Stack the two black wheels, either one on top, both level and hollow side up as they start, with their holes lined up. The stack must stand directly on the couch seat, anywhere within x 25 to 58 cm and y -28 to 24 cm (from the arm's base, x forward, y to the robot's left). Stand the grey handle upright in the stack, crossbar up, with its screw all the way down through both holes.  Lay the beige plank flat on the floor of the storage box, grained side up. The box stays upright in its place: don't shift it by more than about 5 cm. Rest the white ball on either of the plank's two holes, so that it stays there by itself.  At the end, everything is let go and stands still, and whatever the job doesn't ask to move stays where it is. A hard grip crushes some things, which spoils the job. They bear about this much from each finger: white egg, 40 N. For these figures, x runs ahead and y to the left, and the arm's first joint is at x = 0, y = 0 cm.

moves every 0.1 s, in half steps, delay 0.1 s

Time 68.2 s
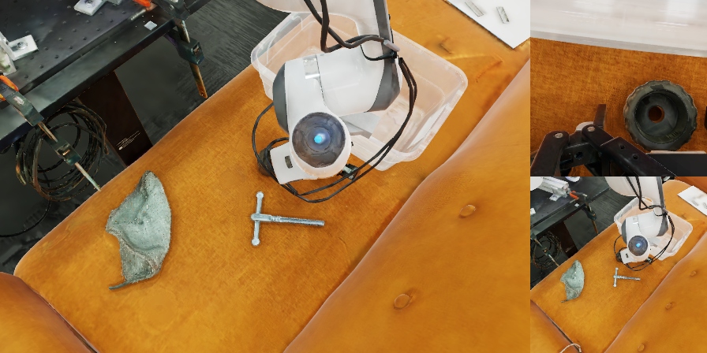C563 R533681349519590539585505448087e476520347

R500496500
R498496501
R497496499
R497496499
R496496500
R496496500
R496496500
R496496500
R497496502502500499460
R497496502502500499460
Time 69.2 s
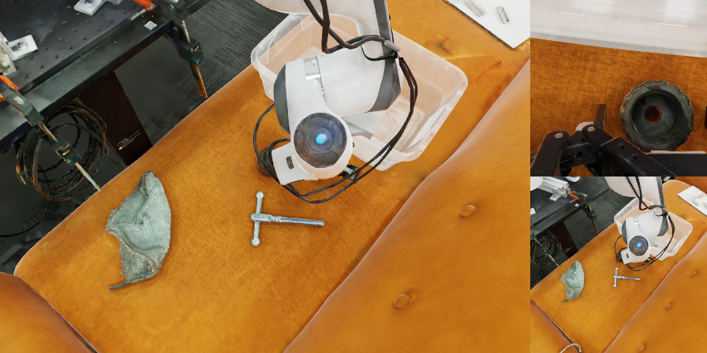C563 R533681349519590539585505448086e476521347

R497496502502500499460
R498496501502500499468
R500496500502500499477
R500496500502500499483
R500496500502500499483
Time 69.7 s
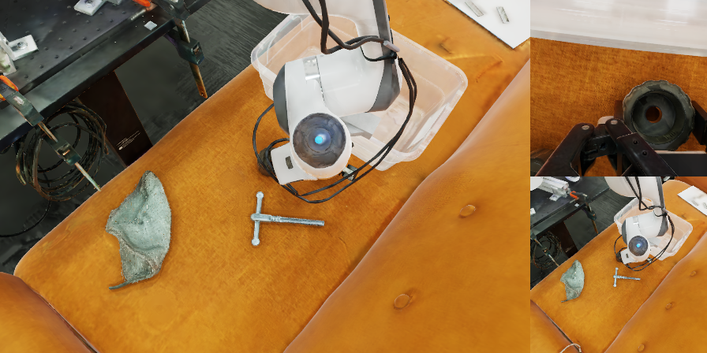C563 R533681349519590539585505447059e476521347

R500496500502498499483
R500496500
hold
hold
hold
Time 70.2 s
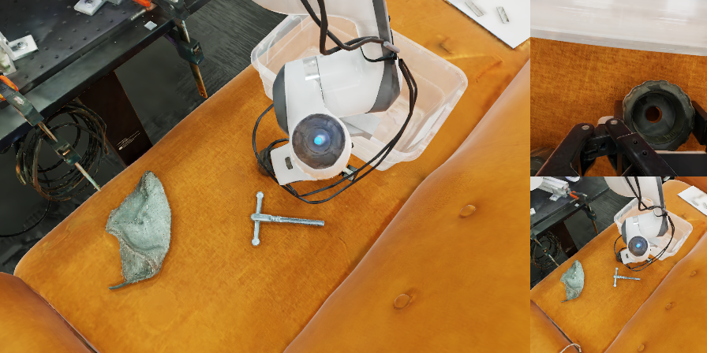C563 R533681349519590539585505448059e476520346

R499482503
R499464503
R488422495
R475388489
R449400474500496500490
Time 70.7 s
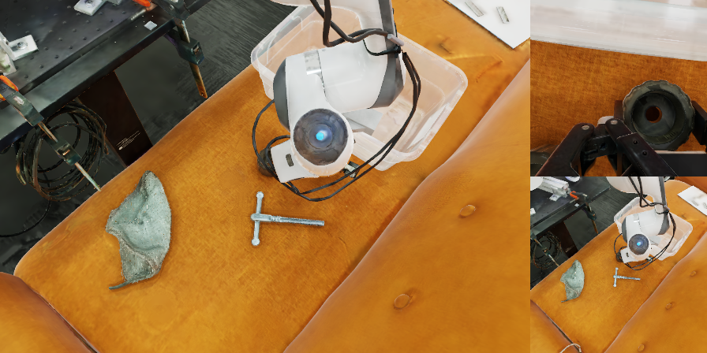C563 R533676349519590540586505449059e476516345

R425426464498496501490
R407456461497494504490
R419480470
R430494473497496502490
R444500474
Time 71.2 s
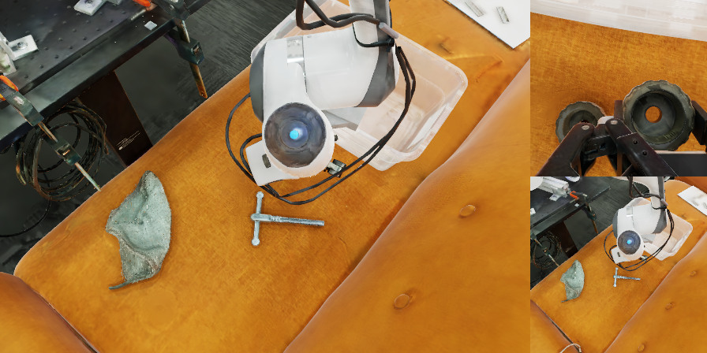C563 R521665343517589542588506452059e473502338

R453502474496496500490
R460502474
R468502476
R476502477494500501490
R485502481494500501490
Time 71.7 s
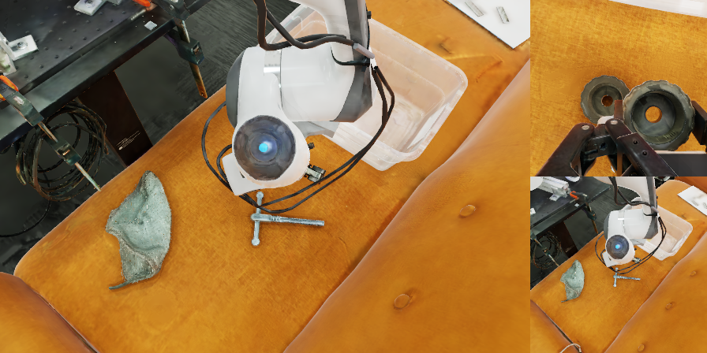C563 R512665340515589542589506455059e470500334

R487502482494500501490
R487502482494500501490
R485504481
R483504478
R486504478
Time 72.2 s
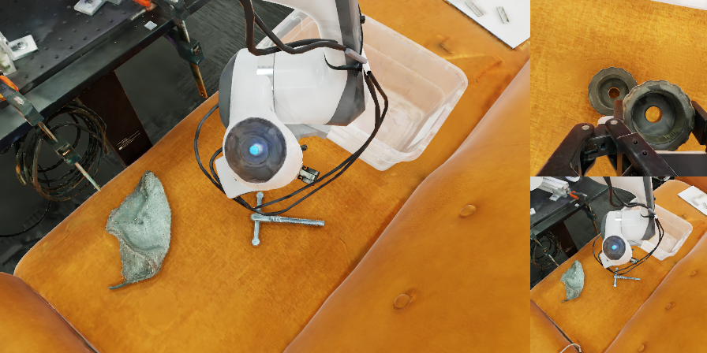C563 R509665339515589542589506455059e469500332

R491504480
R496502484
R498502485
R499502487
R501502486
